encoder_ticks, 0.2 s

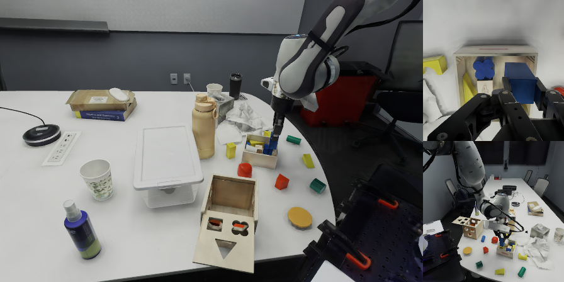R joints -27 36 6 -124 -16 161 -40, 516 -188 134, 0 -4 -100, -53 85 -4, 30. Camera 180 496 611, 57 -59 -58, -70 -72 4
1743,2460,2111,635,1868,3882,1589,30

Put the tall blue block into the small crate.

1725,2473,2125,646,1872,3884,1566,0
